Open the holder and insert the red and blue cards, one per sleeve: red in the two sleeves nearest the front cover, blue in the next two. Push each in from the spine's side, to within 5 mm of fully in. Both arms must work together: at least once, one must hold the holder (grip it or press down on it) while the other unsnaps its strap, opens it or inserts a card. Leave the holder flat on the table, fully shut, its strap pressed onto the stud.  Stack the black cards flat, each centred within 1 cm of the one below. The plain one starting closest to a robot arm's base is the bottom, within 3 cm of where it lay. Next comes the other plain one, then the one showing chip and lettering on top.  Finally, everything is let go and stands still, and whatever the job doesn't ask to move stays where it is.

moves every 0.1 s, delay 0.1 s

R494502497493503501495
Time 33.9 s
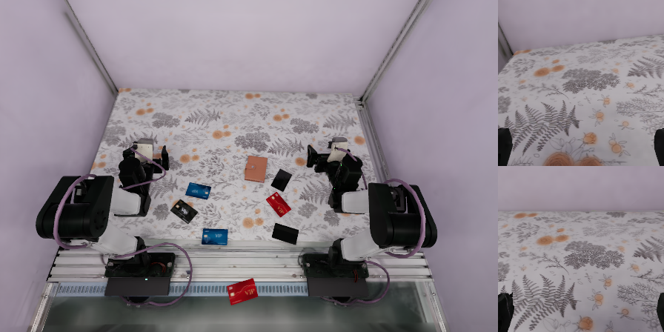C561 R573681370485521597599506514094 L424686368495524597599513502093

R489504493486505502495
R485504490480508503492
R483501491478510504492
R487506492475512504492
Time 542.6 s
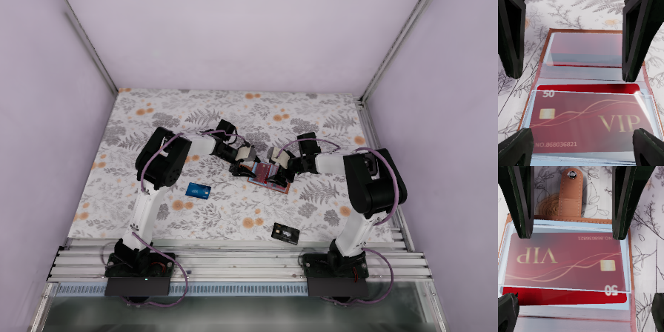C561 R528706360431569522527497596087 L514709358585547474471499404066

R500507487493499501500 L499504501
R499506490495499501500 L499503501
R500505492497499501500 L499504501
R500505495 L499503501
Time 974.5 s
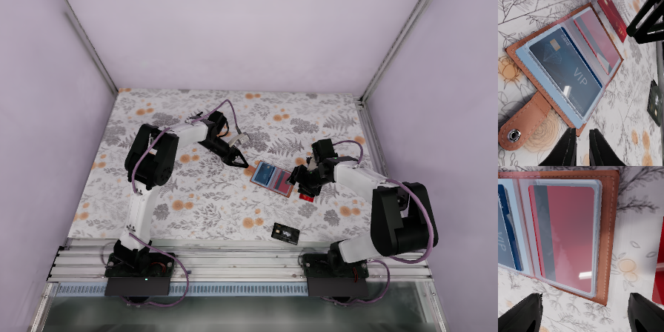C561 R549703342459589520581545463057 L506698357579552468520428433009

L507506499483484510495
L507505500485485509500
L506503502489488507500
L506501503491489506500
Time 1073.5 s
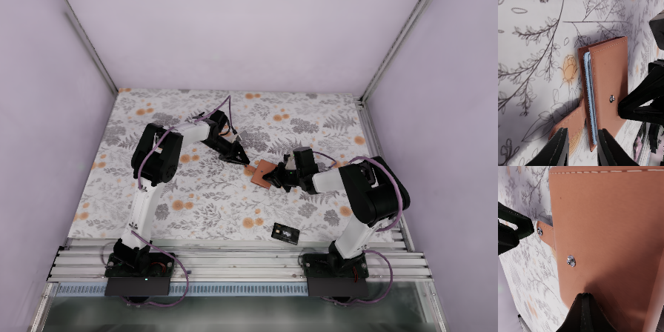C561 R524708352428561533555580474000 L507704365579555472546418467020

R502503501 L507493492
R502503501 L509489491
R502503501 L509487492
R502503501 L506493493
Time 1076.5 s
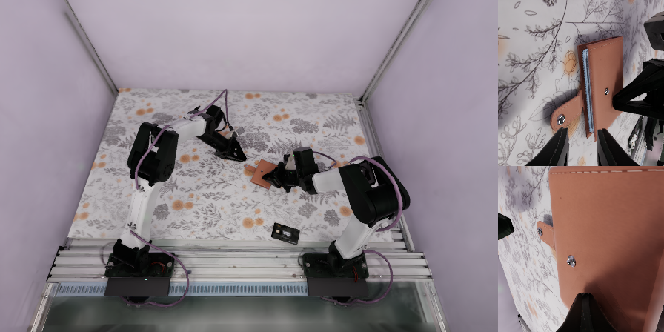C561 R524708352428561533555580474000 L503701367578557473549419468020

R502503501 L496519497
R502503501 L498514497
R502503501 L499512498
R502503501 L499513498
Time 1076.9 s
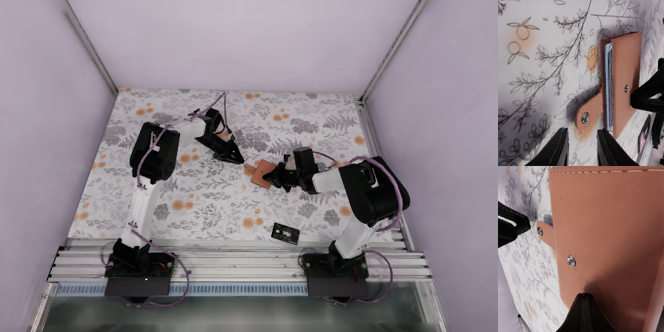C561 R524708352428561533555580474000 L502705367577557472549419469020

R502503501 L499516497
R502503501 L499514496
R502503501 L498513496
R502503501 L503511493
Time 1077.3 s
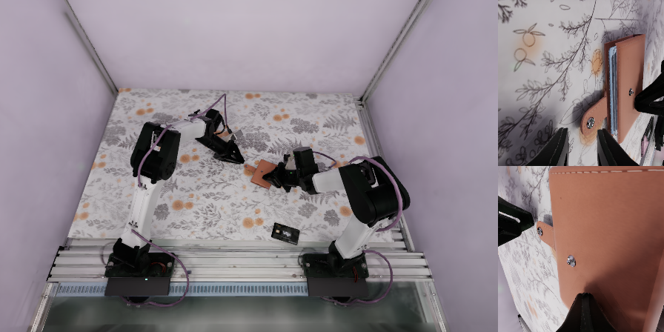C561 R524708352428561533555580474000 L502706367577557472549419468020

R502503501 L507510491
R502503501 L512510489
R502503501 L515509487
R502503501 L513502489
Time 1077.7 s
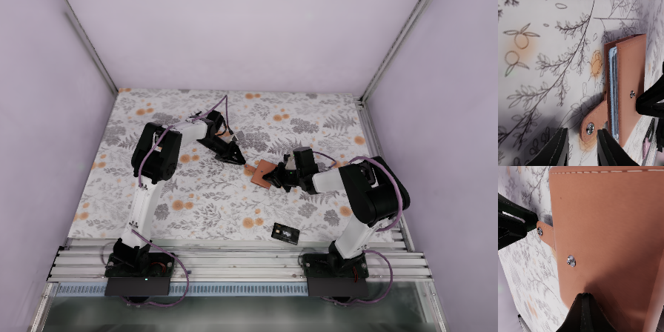C561 R524708352428561533555580474000 L504707366578557472548418467020

R502503501 L508498491
R502503501 L504493492
R502503501 L503488493
R502503501 L505484493
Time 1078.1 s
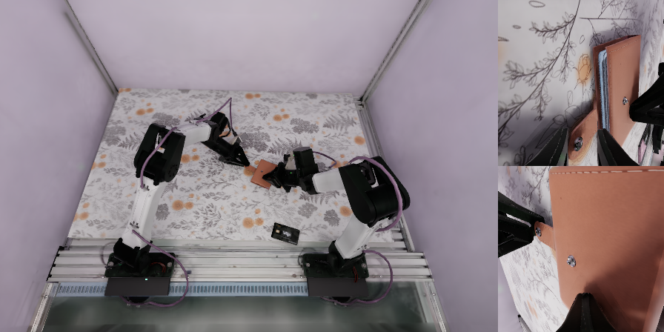C561 R524708352428561533555580474000 L507707365578556471547418469020

R502503501 L507480493
R502503501 L508476493
R502503501 L508472493
R502503501 L505474495
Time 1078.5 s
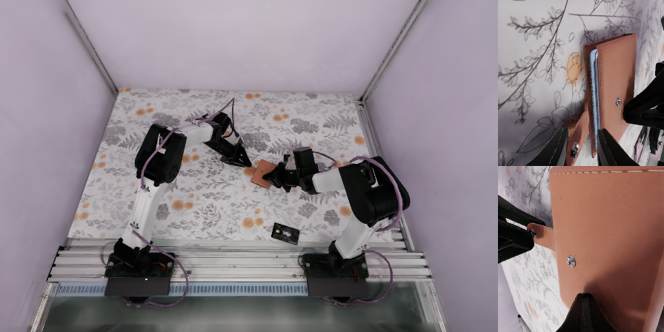C561 R524708353428561533555580474000 L509706363577556470548418470020

R502503501 L503478498
R502503501 L501483499
R502503501 L500486499
R502503501 L499486500
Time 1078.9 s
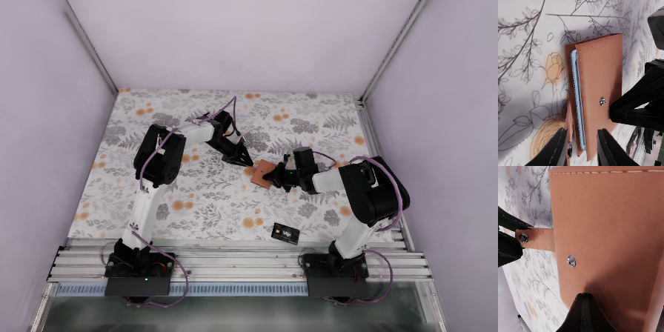C561 R524708353428561533555580474000 L510703363577556470548418470020

R502503501 L499486500
R502503501 L500487500
R502503501 L500490500
R502503501 L500495500
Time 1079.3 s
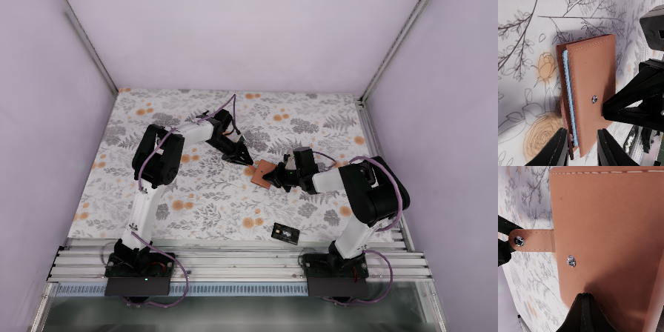C561 R524708353428561534555579474000 L510700363577556471548418469021

R502503501
R502503501 L499504498
R502503501 L499505498
R502503501 L499505498
R502503501 L499504498
R502503501 L499504498
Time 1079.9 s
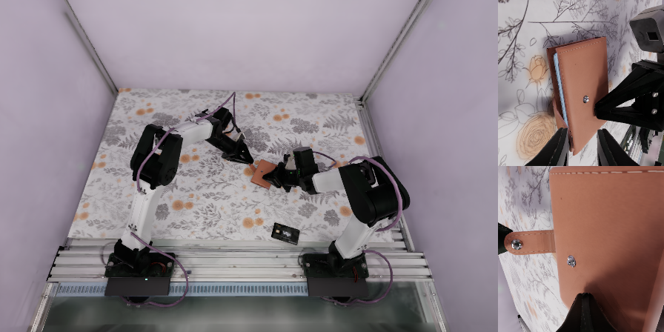C561 R524708353428561534555580474000 L510699363578556472548418468021

R502503501 L500504499
R502503501 L500503499
R502503501 L500502500
R502503501 L500502500
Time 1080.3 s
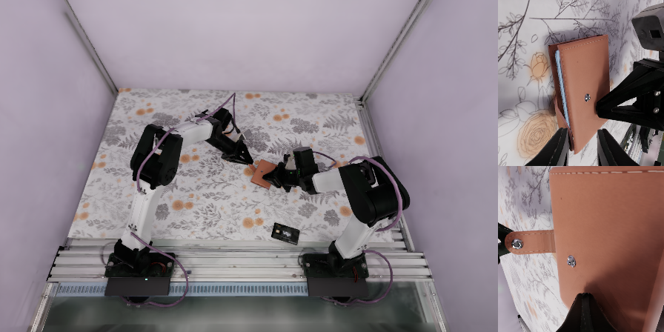C561 R524708353428561534555580474000 L510699363578556472548418468021

R502503501 L492504504
R502503501 L483506507
R502503501 L475508510
R502503501 L469509514
R502503501 L474517513
R502503501 L482524510
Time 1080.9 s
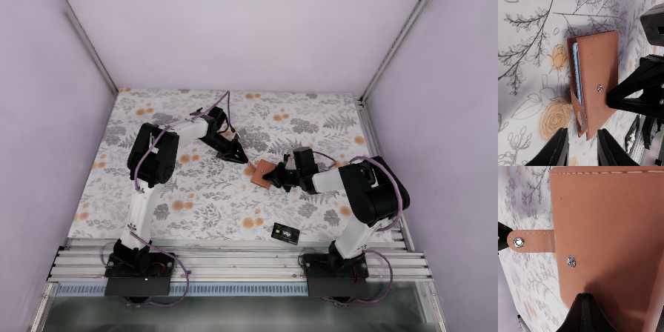C561 R524708353428561534555580475000 L504700365577557472549418469021

R502503501 L493524503500502498500
R502503500 L498520501500503498500
R502503500 L501515501501502498500
R502503500 L501514501501502497500
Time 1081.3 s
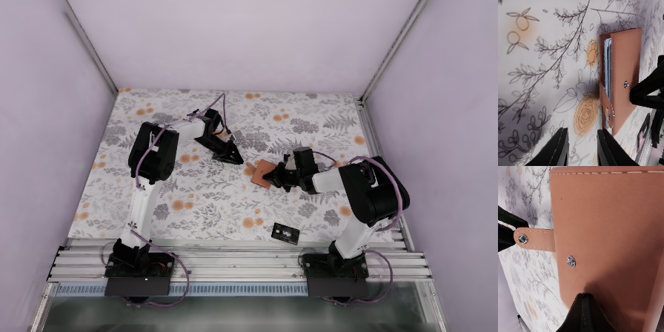C561 R524708353428561534555580475000 L501705366577557471549419469021

R502503500 L502515502
R502503500 L502517500
R502503500 L502516500
R502503500 L501513499
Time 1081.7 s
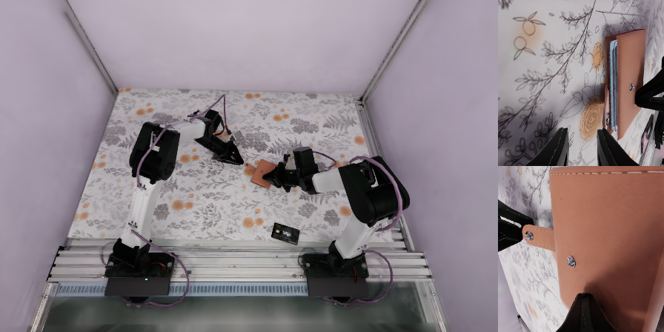C561 R524708353428561534555580475000 L501706366577557472549419469021

R502503500 L506510497
R502503500 L511509495
R502503500 L515509493
R502503500 L518509492
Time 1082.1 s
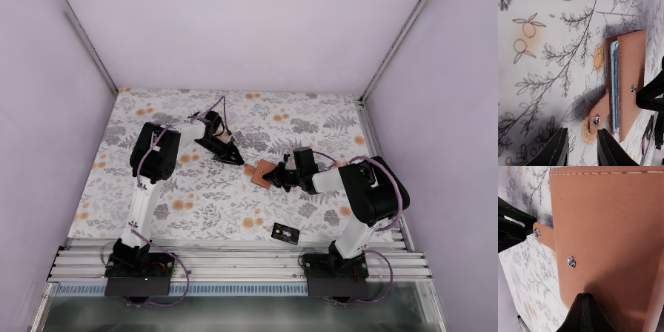C561 R524708353428560534555580475000 L502707366578556472547418468021

R502503500 L516504492
R502503500 L511499494
R502503500 L506494497
R502503500 L504489498
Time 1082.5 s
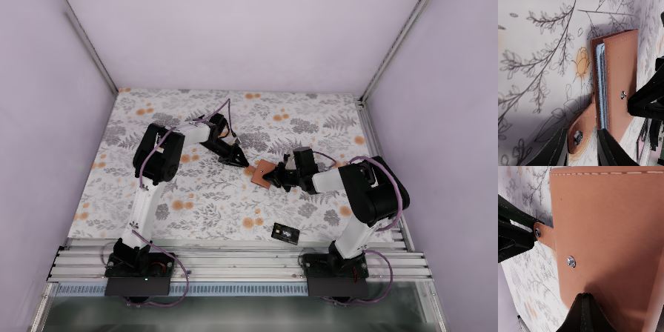C561 R524708353428560534555580475000 L507707364579554470545416469021

R502503500 L506484498
R502503500 L508480498
R502503500 L510476497
R502503500 L510474498
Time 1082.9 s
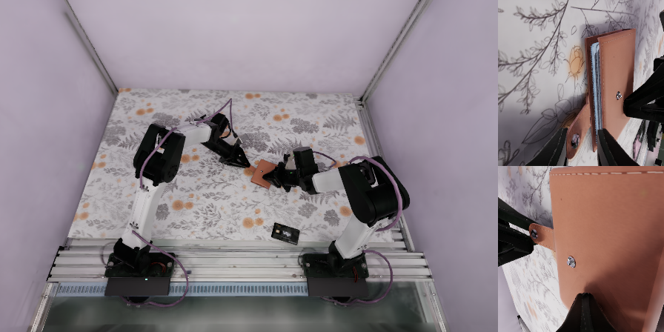C561 R524708353428561534555580475000 L508706363578554470546417470021

R502503500 L507478500
R502503500 L505483502503499501500
R501503500 L502486504503499501500
R502503500 L502488504503499501500
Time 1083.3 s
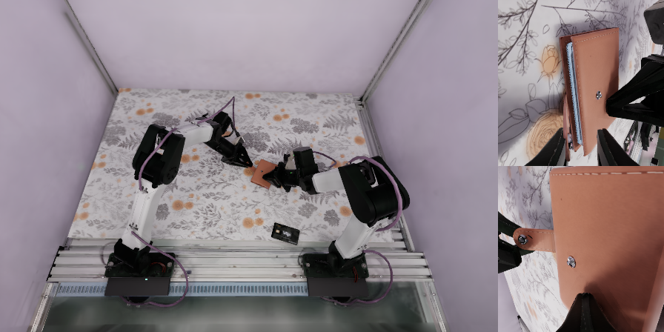C561 R524708353428561534555580475000 L510703362578554469547417471021

R502503500 L502488504503500501500
R502503500 L502488504504500500500
R502503500 L502489504504500500500
R502503500 L502490504504500499500
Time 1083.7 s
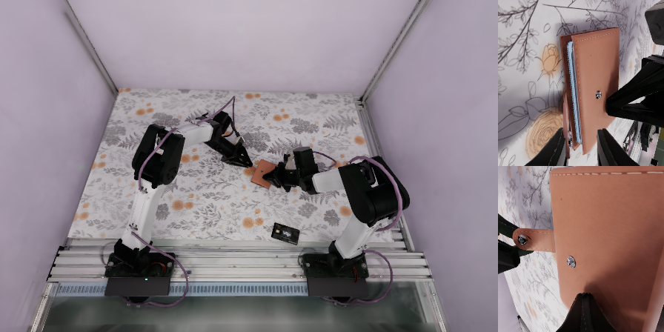C561 R524708353428561534555580475000 L510702362578555470548417471021

R502503500 L502493504
R502503500 L501497503
R502503500 L501501502
R502503500 L500503500
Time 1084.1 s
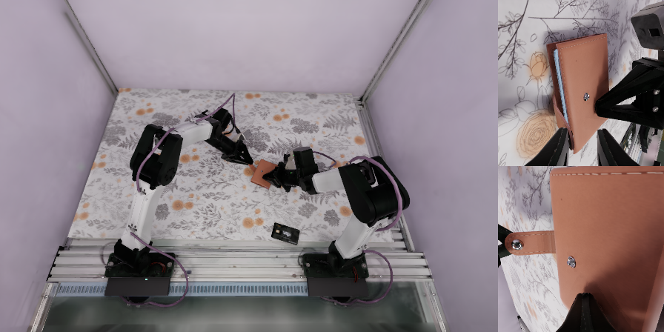C561 R524708353428561534555580475000 L510699362578556472547418468021

R502503499 L500503500
R502503500 L500503500
R502503500 L500503500
R502503500 L500503500
R501503500 L500503500
R501503500 L500503500
R502503500 L500503500
R502503499 L500503499
R502503500 L500503499
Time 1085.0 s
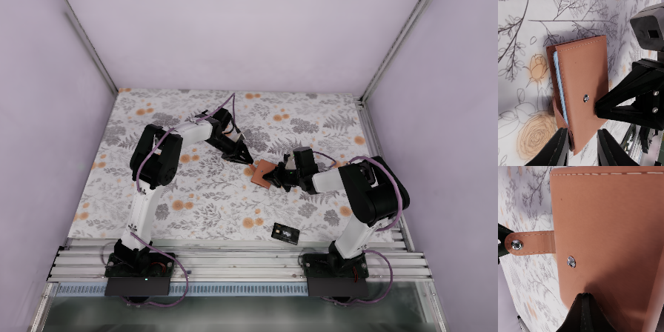C561 R524708353428561534555580475000 L510699363578556472547418468021

R502503500 L506499495
R502503500 L513496490
R501503500 L519496487
R501503500 L523498485
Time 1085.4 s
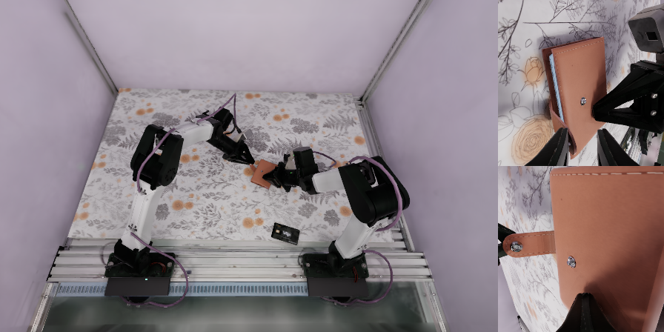C561 R524708353428561534555580475000 L512699362578555472547418468021

R501503499 L520500488
R501503499 L517502492
R502503499 L510501496
R501503499 L510502496
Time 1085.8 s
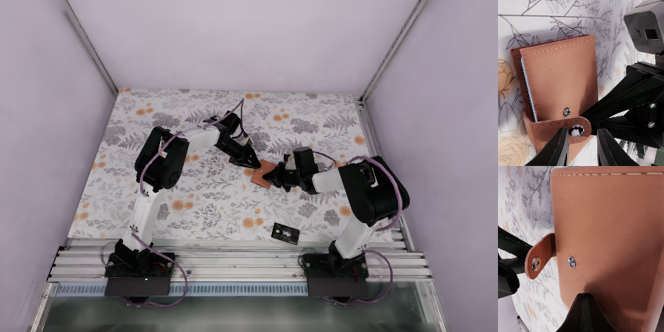C561 R524708353428561534555580475000 L518700359578555471547417470021

R501503499 L510503495
R501503499 L510504495
R502502499 L510506494
R502503499 L508508495
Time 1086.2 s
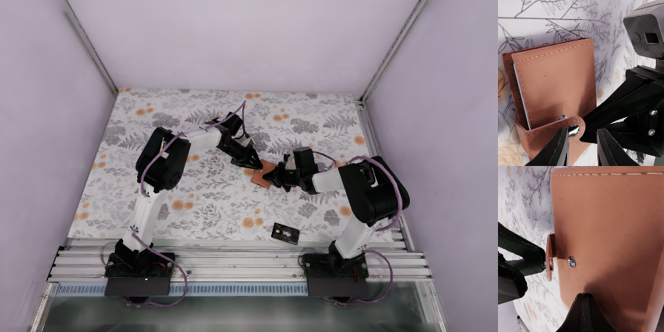C561 R524708353428561534555580475000 L520700358578555471547417469021

R501503499 L504511496
R501503499 L500511499
R501503499 L498514500
R501503499 L499516499
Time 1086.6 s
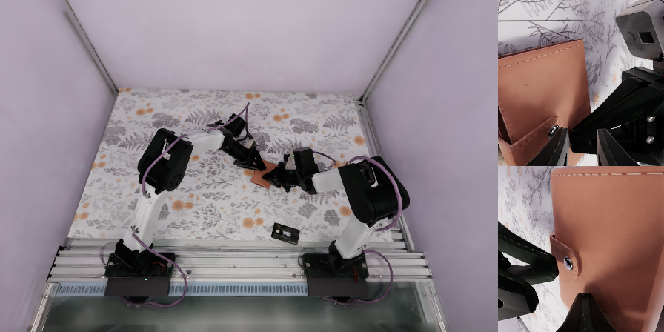C561 R524708353428561534555580475000 L522701357579554471545417467021

R502503499 L498517498499499503500
R501503499 L498516498498499503500
R501503499 L497516497498500503500
R502503499 L497516497498500503500
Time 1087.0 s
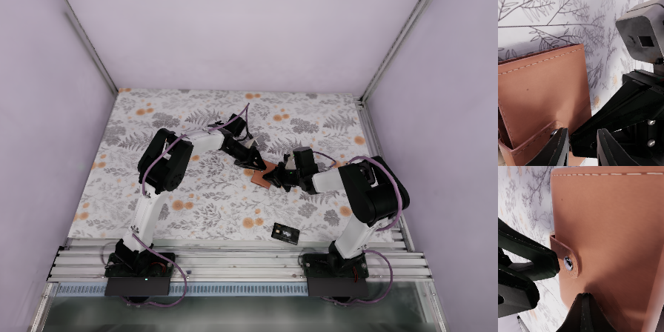C561 R524708353428561534555580475000 L522701358579554472545417466021

R502503499 L497516497498500503500
R501503499 L497516497497500503500
R501502499 L497515497497500503500
R501503499 L498511497498500502500
R502503499 L498509498
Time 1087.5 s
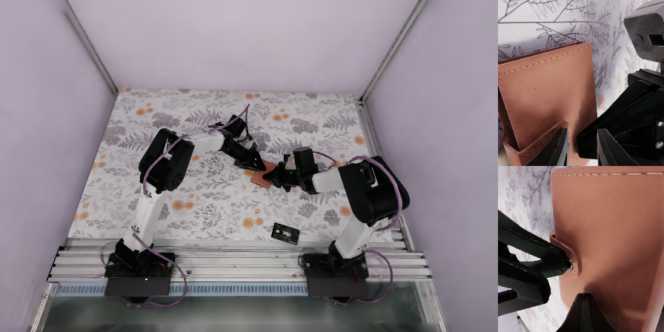C561 R524708353428561534555580475000 L522702357579555472546417467021

R502503499 L498509498
R501503499 L498509498
R501503499 L498509498
R502503499 L498508498
R502503499 L498508498
R501503499 L498508498
R501503499 L498508498
R502503499 L498508498
R502502499 L498508498
R501503499 L497500499
R501503499 L496493500
R501503499 L495485501
R502503499 L494478502
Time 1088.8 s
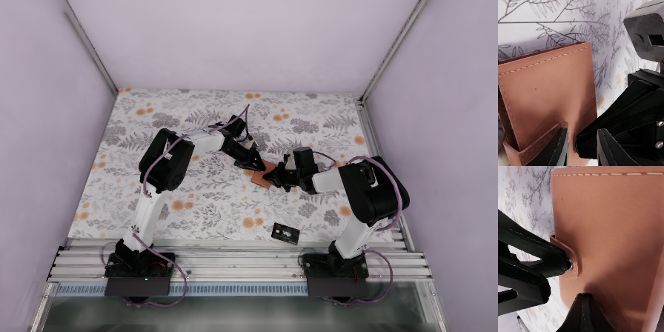C561 R524708353428561534555580475000 L522702357579554472546417468021

R502503499 L495478503
R501503499 L497478503
R501503499 L499478504
R501503499 L501478505503500498500
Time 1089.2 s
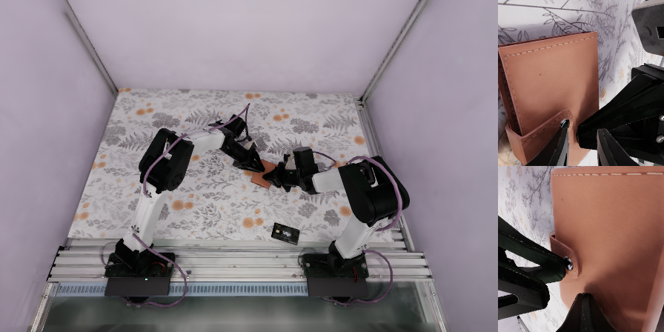C561 R524708353428561534555580475000 L521702356577557470549418471021

R501503499 L501478506504500497500
R502503499 L501478506504500497500
R502503499 L501478506504500497500
R501503499 L502479505504501497500
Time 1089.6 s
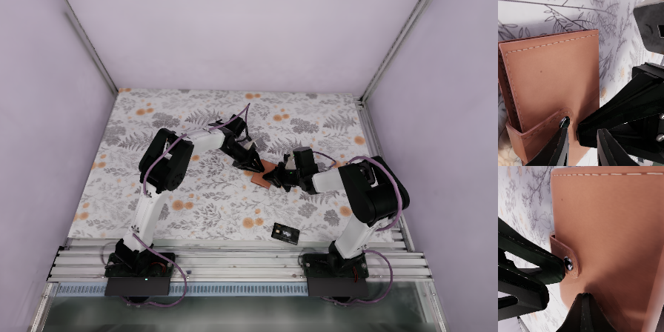C561 R524708353428561534555580475000 L521702356576557469550418471021

R501503499 L502480505504500497500
R502503499 L501483504503500497500
R502503499 L501487503503500497500
R501503499 L500494502
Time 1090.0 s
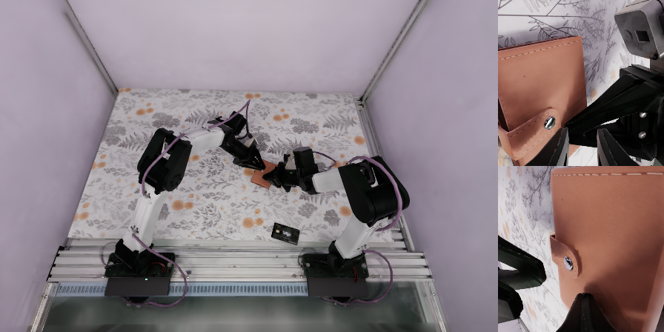C561 R524708353428561534555580475000 L521698357577557471548418469021

R501503499
R502503499 L499504500
R502503499 L499504500
R501503499 L500504500
R501503499 L500504499
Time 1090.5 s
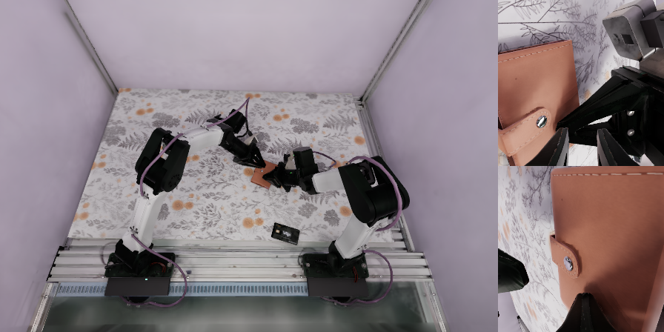C561 R524708353428561534555580475000 L521696358577556472548418468021

R502503499 L500504499
R502503499 L500504498
R501502499 L500504498
R501503499 L500504498
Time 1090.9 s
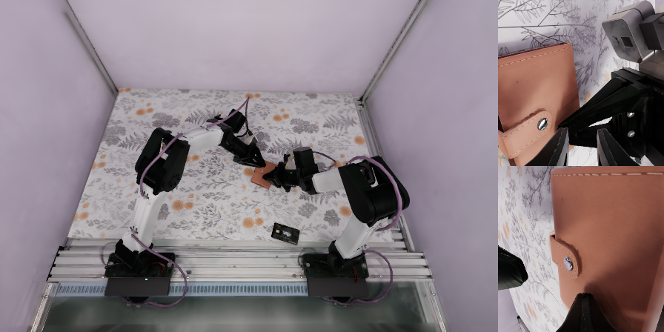C561 R524708353428561534555580475000 L521696358578556472547418467021

R502503499 L500503498
R502503499 L500503498
R501497500 L486497502
R500492501 L473491506
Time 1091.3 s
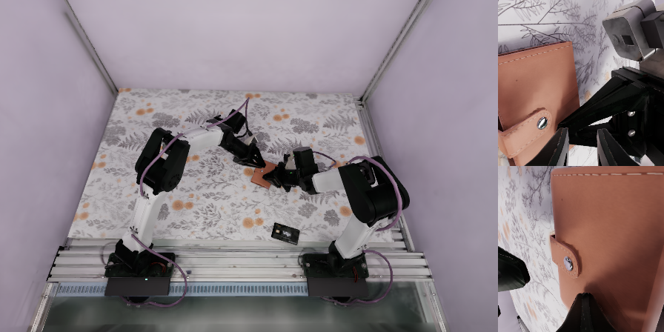C561 R524708353428561534555580475000 L521697358578556472547418467021

R500488501 L465487507
R499483501 L458481508
R499478502 L459474505
R497475503 L464469502
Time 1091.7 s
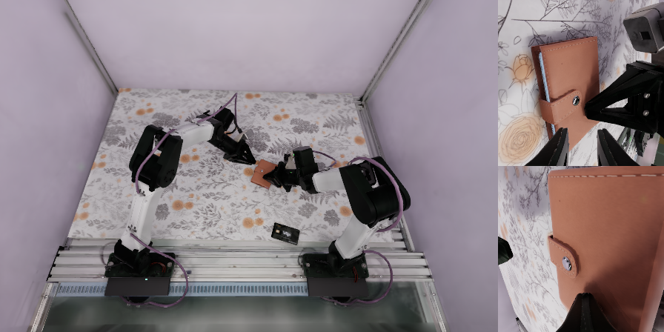C561 R525708353430563534557578473000 L511697362578556472548418470021

R506470497 L465462502501503499526
R515464492502499504500 L465457502502503499526
R524459487503498504500 L463456500501503499517
R518464489504498505500 L473463497
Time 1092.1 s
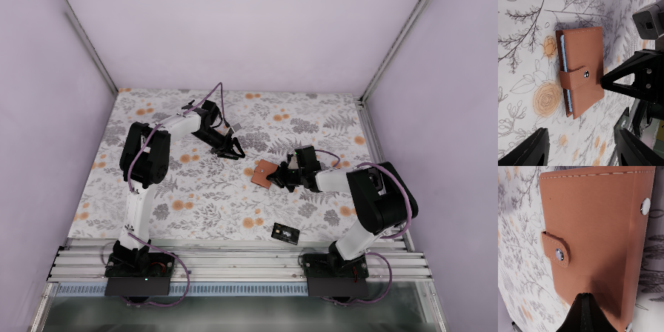C561 R529706351434567534559574469000 L499691365578556473548418469046

R518467483502495506500 L485472494
R518470478501494506500 L496480491
R521469475501493507500 L501484491
R514469481502494507500 L503484494
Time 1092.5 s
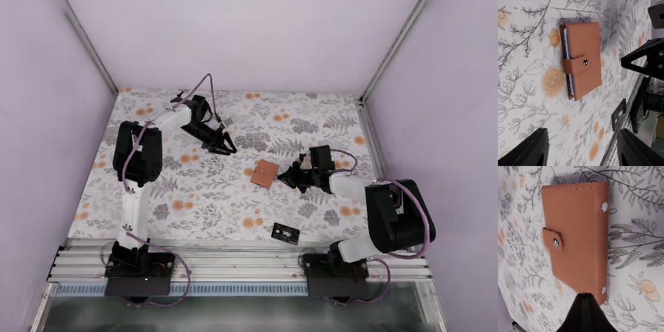C561 R538700348437568536560573467000 L493687366578556472548418469046

R506468482502493507540 L503485496
R501470483501492507540 L503488497
R502467486502493507535 L503493497
R501464491504494508508 L502499498
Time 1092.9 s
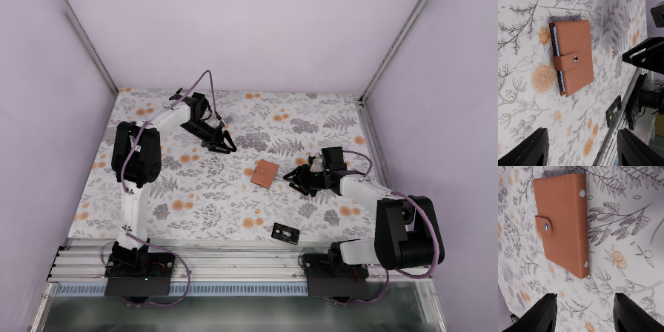C561 R544698343437570534561571466040 L493683365578556472547418468046

R498462496506495508505 L501503499
R496463499506495508500 L500503501
R495464500506495508500 L499503501
R495465501506495509500 L500503501
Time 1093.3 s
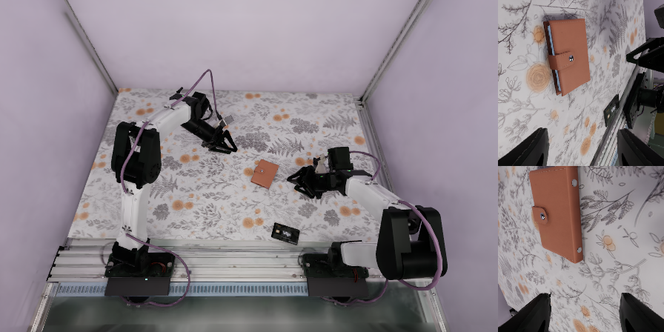C561 R547695340438571532562570465046 L494682364578555471546418468046

R495465501507496509500 L500503501
R495465501507496509500 L500503501
R493466503508496509500 L500503501
R492467505508496509500 L500503501
